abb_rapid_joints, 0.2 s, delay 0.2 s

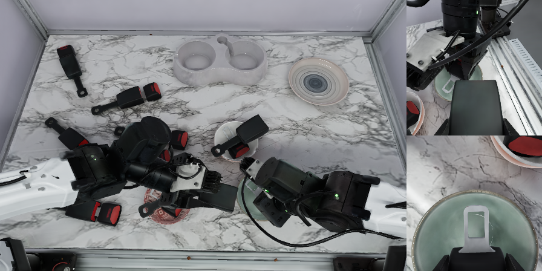R joints 62 81 48 -35 7 15, 161 -141 78, 28 26 -92, 72 -70 2, 52. L joints -57 91 57 -6 36 30, 145 -11 167, -16 -84 -52, -97 23 -7, 49. Camera 1 -6 720, 44 2 -90, 1 -100 -1
T_ROB_R: MoveAbsJ [62.4,81.2,47.7,-35.5,6.9,14.7], vmax, fine, tool0;
T_ROB_R: g_MoveTo 51.7;
T_ROB_L: MoveAbsJ [-56.7,91.3,57.0,-5.6,36.3,30.4], vmax, fine, tool0;
T_ROB_L: g_MoveTo 48.6;

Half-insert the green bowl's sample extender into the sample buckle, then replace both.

T_ROB_R: MoveAbsJ [64.2,68.2,48.2,-39.6,-1.6,-7.8], vmax, fine, tool0;
T_ROB_R: g_MoveTo 10.9;
T_ROB_L: g_MoveTo 4.4;
